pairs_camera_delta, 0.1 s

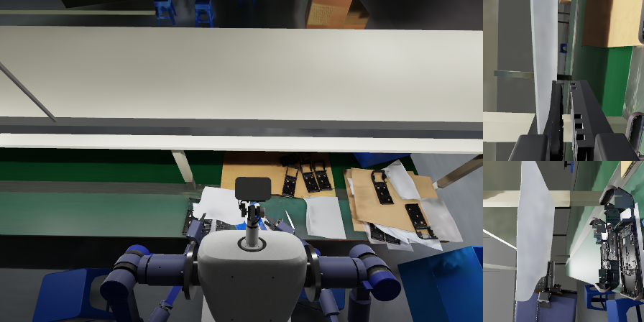R 137 319 1258, -80 -50 33, 2 53 85, 81. L -196 289 1246, 27 -76 59, 8 63 77, 4. Camera 1398, 0 -52 -85

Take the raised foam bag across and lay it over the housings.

R: grip=+1 | L: position x=-16 y=+9 z=-7 rotation rx=-0.7 ry=-1.5 rz=-2.2 grip=-4
